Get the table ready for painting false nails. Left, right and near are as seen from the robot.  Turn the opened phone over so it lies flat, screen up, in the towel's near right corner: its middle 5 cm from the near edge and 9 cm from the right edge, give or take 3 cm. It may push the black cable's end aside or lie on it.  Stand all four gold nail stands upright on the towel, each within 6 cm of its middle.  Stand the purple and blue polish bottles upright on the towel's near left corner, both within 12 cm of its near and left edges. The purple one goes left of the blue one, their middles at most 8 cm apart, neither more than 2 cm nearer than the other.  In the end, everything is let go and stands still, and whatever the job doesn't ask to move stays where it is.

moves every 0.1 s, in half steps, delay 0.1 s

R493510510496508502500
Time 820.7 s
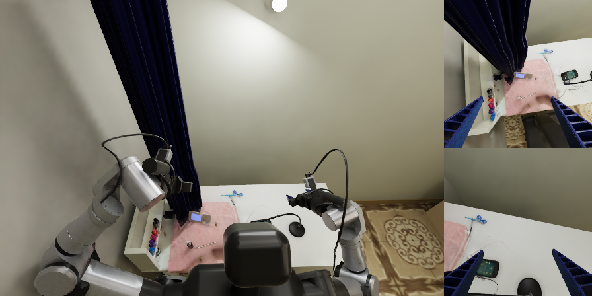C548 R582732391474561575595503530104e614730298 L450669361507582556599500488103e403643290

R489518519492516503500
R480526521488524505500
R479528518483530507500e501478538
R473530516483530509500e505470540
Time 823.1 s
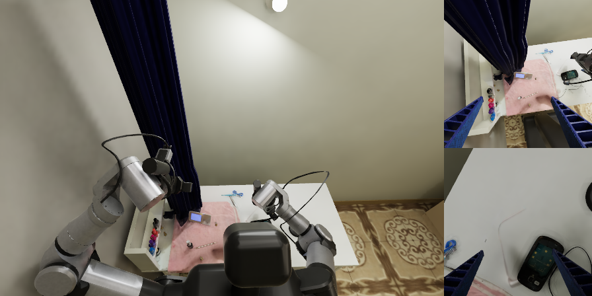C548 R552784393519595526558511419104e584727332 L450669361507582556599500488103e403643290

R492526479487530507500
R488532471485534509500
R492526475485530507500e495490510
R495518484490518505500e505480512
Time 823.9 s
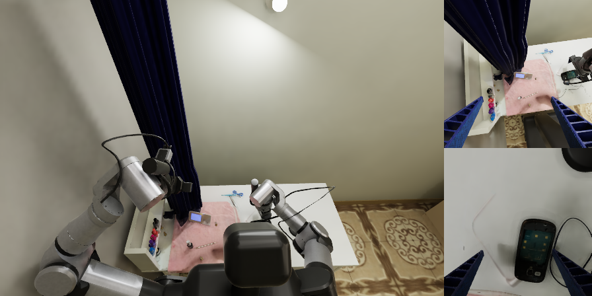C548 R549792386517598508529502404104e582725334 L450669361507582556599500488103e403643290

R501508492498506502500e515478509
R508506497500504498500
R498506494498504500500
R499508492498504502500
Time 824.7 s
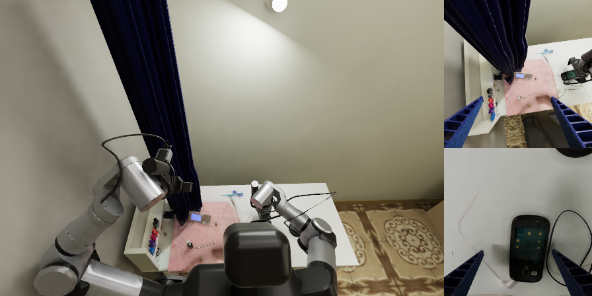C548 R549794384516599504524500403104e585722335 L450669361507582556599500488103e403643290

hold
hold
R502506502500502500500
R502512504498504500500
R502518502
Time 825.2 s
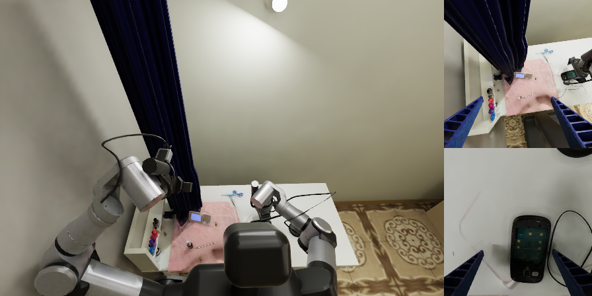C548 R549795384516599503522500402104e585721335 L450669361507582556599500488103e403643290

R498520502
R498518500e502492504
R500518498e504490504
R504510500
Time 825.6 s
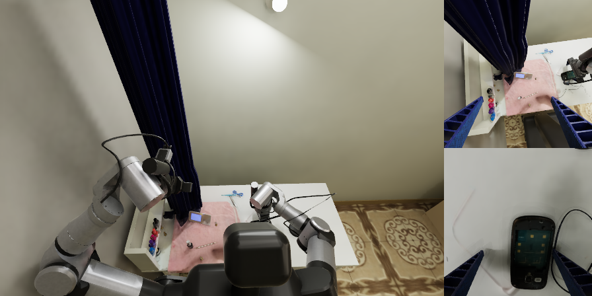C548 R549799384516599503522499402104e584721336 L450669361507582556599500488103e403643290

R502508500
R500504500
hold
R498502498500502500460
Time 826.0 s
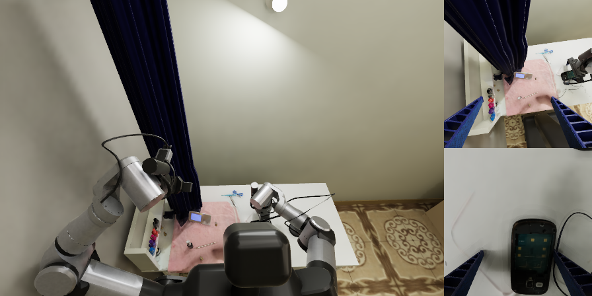C548 R549800384516599503522499402104e584721336 L450669361507582556599500488103e403643290

R498502498500502500460
R498502498500500500460
R498500498500500500473
R500500498500500500484
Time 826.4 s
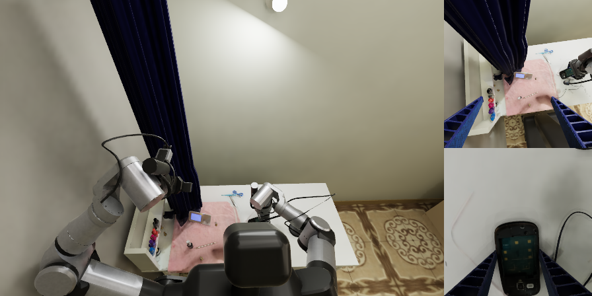C548 R549800384516599503521500402062e584721336 L450669361507582556599500488103e403643290

R500500500500500500484
R500500500500500500484
R500496500
R500492500
R499474508
R499460518e501468518
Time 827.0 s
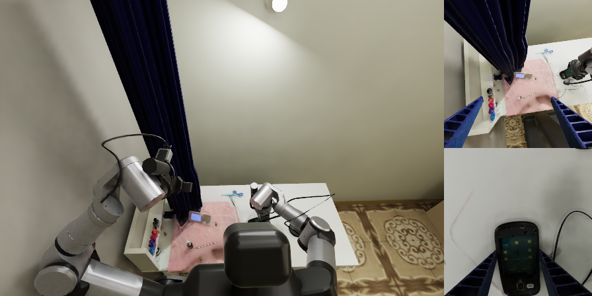C548 R549798384516599502521499402062e584719337 L450669361507582556599500488103e403643290

R496444532e496456526
R497438536
R496446530
R496458524
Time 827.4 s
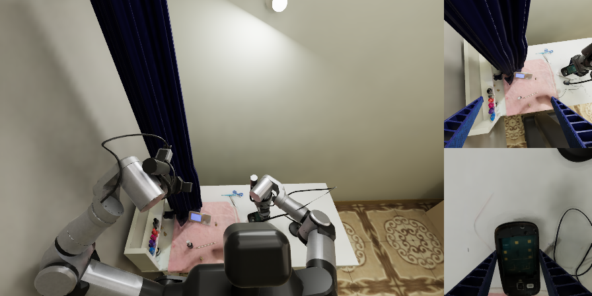C548 R548788390516599503521499402062e583713340 L450669361507582556599500488103e403643290

R497478512
R498490506
hold
hold
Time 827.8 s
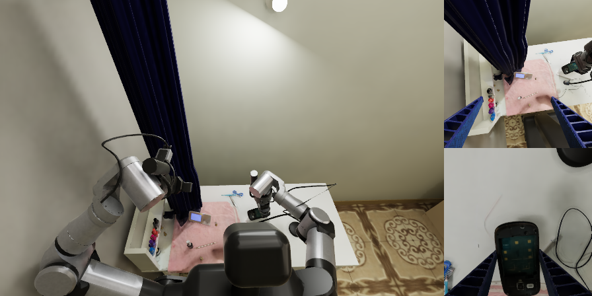C548 R548785391516599503521500402062e582711341 L450669361507582556599500488103e403643290

R498496502
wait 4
R494480504503500510490
R489460509509498519490
R491448513514498527490
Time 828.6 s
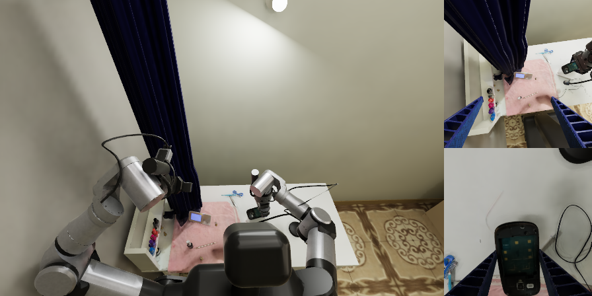C548 R546781392510599506522503402062e586711340 L450669361507582556599500488103e403643290

R487450509516498533490
R485444507515498535490
R484440503515498535490e567490465
R480426497515498535490e565488463
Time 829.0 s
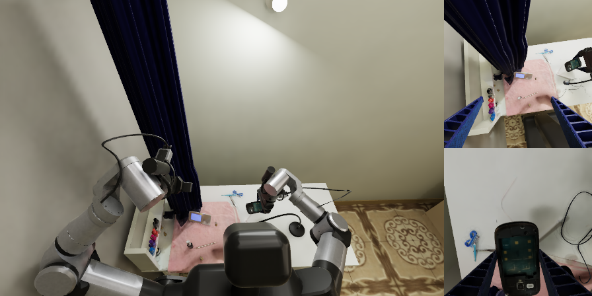C548 R542769393484597516520519404062e598710334 L450669361507582556599500488103e403643290

R479418488515498535490
R477420486517498535490
R481430485517498535490
R485444483517498535490
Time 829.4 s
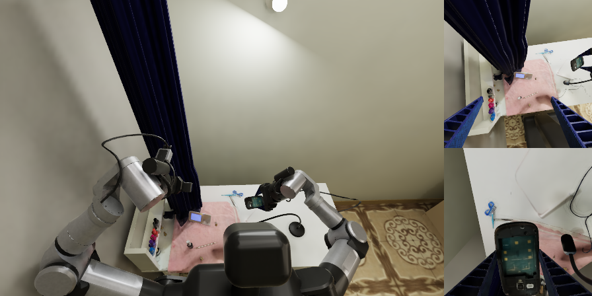C548 R537753391460588526515535407062e610709325 L450669361507582556599500488103e403643290

R489452485518500533490
R491458485516500533490
R489458487517498535490
R491460487517500535490
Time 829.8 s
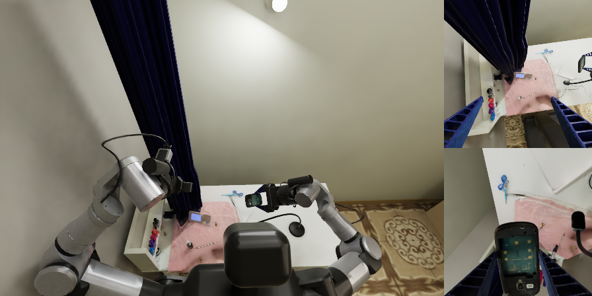C548 R534743388439571535506549413062e617714314 L450669361507582556599500488103e403643290

R491460487516500533490
R489456485515498535490
R487454485515500535490e490556449
R487450483515500535490e484556453
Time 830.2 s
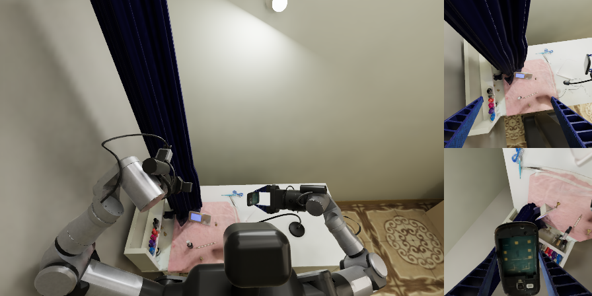C548 R532734385423549542493559419062e618722303 L450669361507582556599500488103e403643290

R483442481515498535490
R485440483515500535490
R485442481515500535490
R487448483515500535490
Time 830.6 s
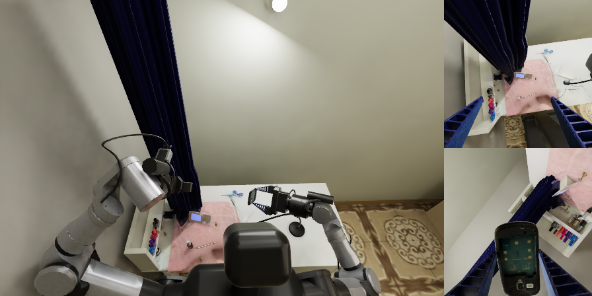C548 R528722381413523545479564426062e612733295 L450669361507582556599500488103e403643290

R489452485515500535490
R491458487515498535490
R493462489515498535490
R493468491513500535490
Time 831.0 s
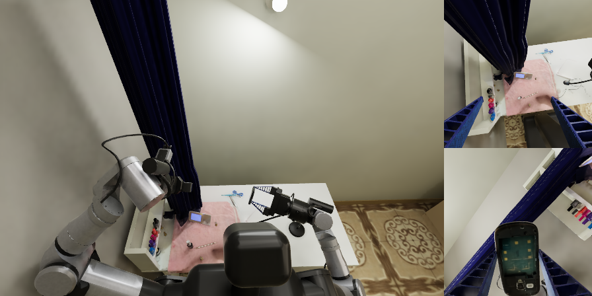C548 R526712378410495544464566434062e602743290 L450669361507582556599500488103e403643290

R493468489513500535490
R495470490514498533490
R495472492512498529490
R494474494508500523490
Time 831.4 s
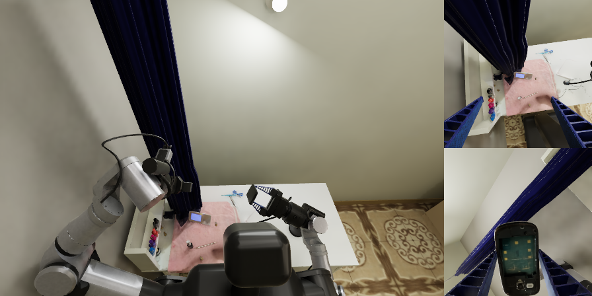C548 R524706376414470541449562440062e590750288 L450669361507582556599500488103e403643290

R495472492507500517490
R496484496503500508490
R498494498
hold
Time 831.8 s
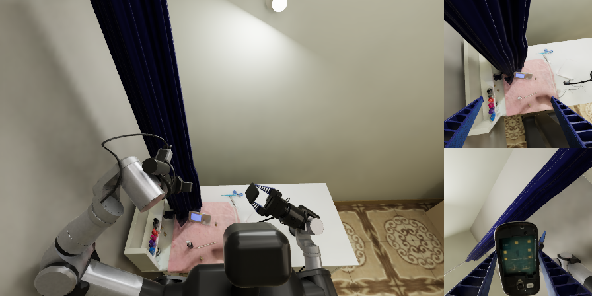C548 R524702375417462541445560442062e585752288 L450669361507582556599500488103e403643291

hold
L516508503496500494500e504498506
L561528511485500481500e514494525
L619554517471496462500e530490550
L663572518456492445500e541494573
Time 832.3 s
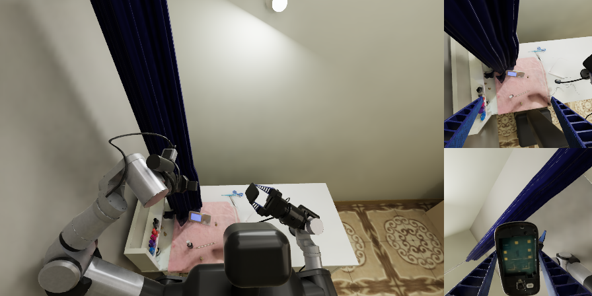C548 R523702375417462540445560442062e585752288 L463675363519586548598484490103e406643297

L687578516441484433500e545508590
L695574515431474429500e547524600
L683562518427466430500e543540597
L655546520430464439500e536550585
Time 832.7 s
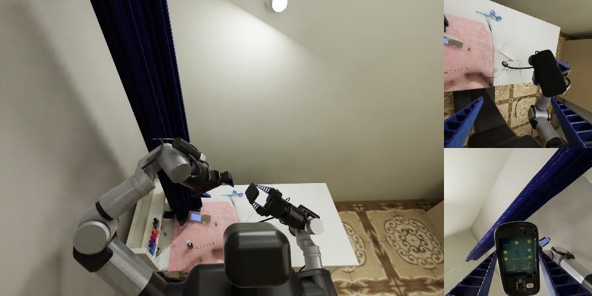C548 R524702375417462541445560442062e585752288 L503688365558580515577440524103e414646313

L613534523441468453500e527550566
L565520517462478471500e517534541
L525508510485490489500e507516517
L506500504
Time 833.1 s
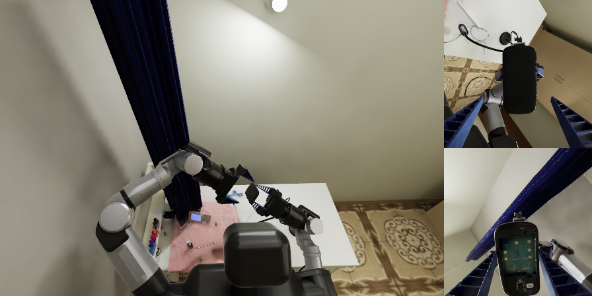C548 R523702375417462541445560442062e585752288 L519693368574568504556436553103e419652323

hold
hold
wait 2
L506506500500500500494
L510510499500500500494
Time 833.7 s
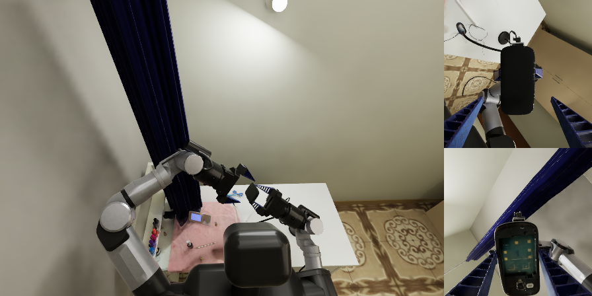C548 R523702375417462541445560442062e585752288 L519693369574568504556436553101e419653324

L508508499
L506508500500500500492
L508508501500500500493
L510510501
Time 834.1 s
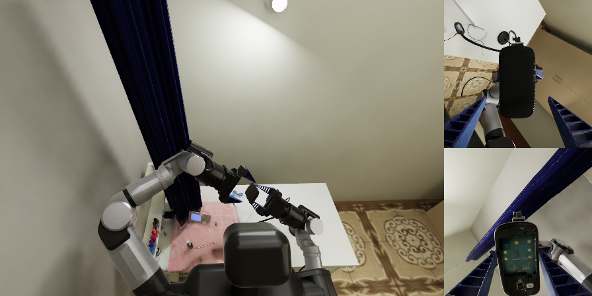C548 R523702375417462541445560442062e585752288 L521695369574568504556436553091e420653325

L508508501
L504506500
L504506500500500500492
L506508500500500500492
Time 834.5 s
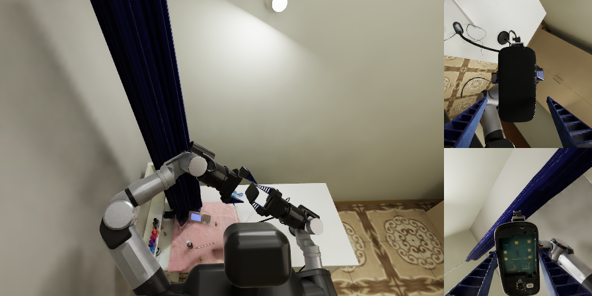C548 R523702375417462541445560442062e585752288 L522696369574567504556436553088e420653325

L506508500500500500495
L506506500
L506506500
L506506500
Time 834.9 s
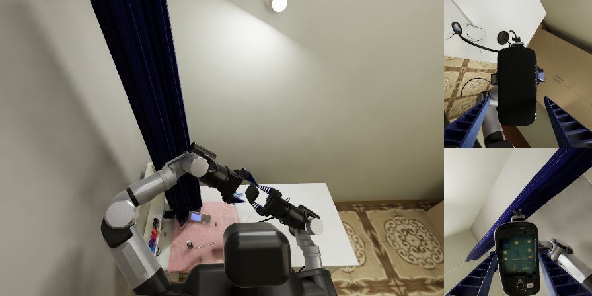C548 R523702375417462541445560442062e585752288 L524697369574567504556436552083e421654326

L504506500
L504506500
L504506500
L506506500
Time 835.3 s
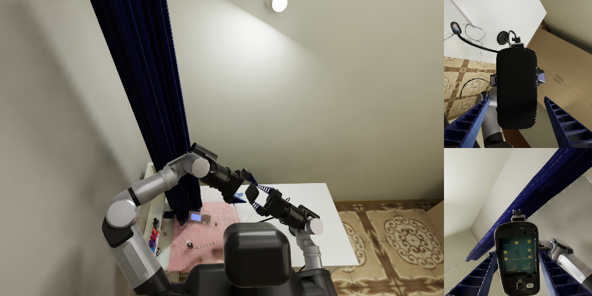C548 R523702375417462541445560442062e585752288 L524698369574567504556436552083e422654326

L506506500
L504506500
L502504500
L502504500
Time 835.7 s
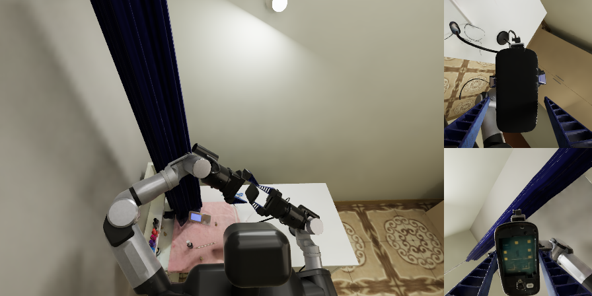C548 R523702375417462541445560442062e585752288 L525698369574567504556436552083e422654327

L502504500498500500461
L500502500498500500461
L500500500500500500474
L500500500500500500484
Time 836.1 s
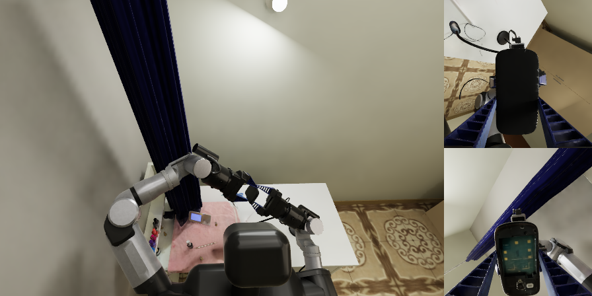C548 R523702375417462540445560442062e585752288 L525699369574568504556436553061e422654327

L500500500500500500484
L500500500500500500484
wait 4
R500500500500500500524
R500500500500500500524
R500500500500500500518
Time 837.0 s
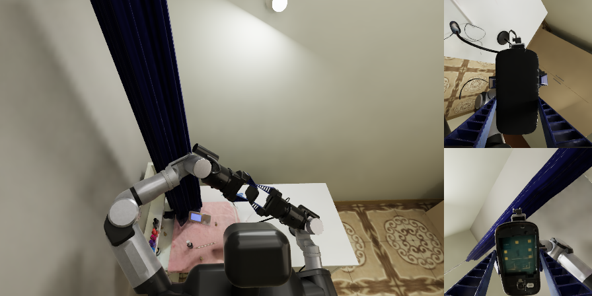C548 R523702375417462540445560442081e585752288 L525699369574568504556436553061e422654327

hold
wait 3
R502502498
R506504496
R519510491
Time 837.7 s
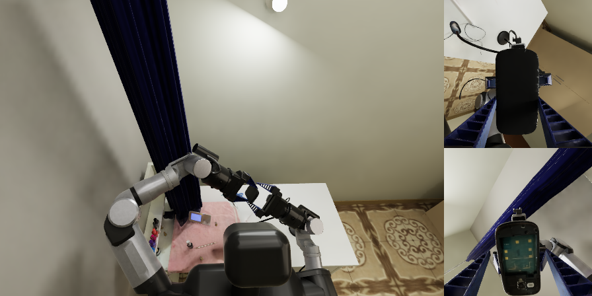C548 R524702375417462540444560442084e586752287 L525699369574568504556436553061e422654327

R529514486e523494482
R546522481e530490474
R554528476
R563512485
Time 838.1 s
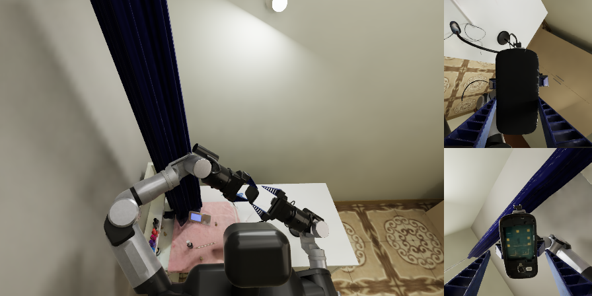C548 R532705371417461540444560442084e590750284 L525699369574568504556436553061e422654327

R567492495
R565462511
R562442523
R554432526
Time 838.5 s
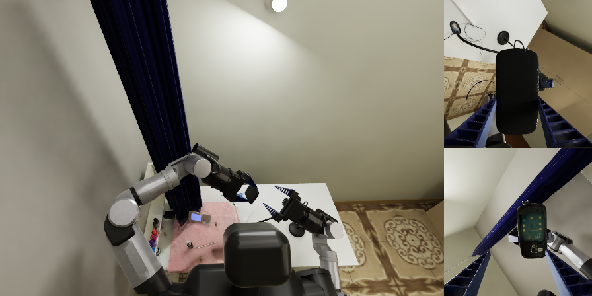C548 R545699372417462540445559442084e596747284 L525699369574568504556436553061e422654327

R548436528
R533456521
R523472514
R510488507
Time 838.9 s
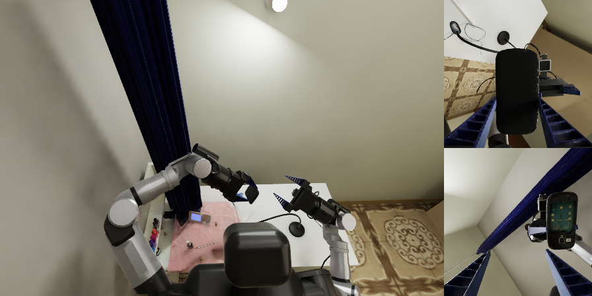C548 R552689376417462540444560442084e602743290 L525699369574568504556436553061e422654327

R504494502
hold
hold
L498508500502502502490e500500500
L492530503510506507490e500504502
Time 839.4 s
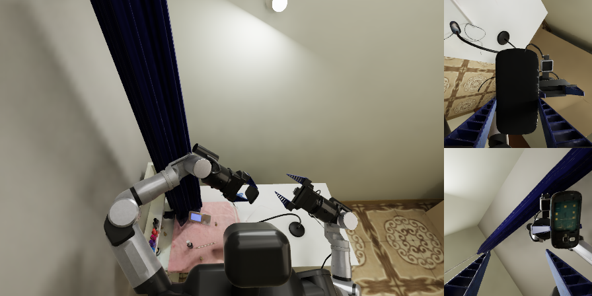C548 R553689376417462540444560442084e603742291 L525699369574568504556436552061e422654327

L481562509517512513490e500508506
L469590510523518520490e499514508
L459614507530526526490e497520510
L454630503536536529490e497524512
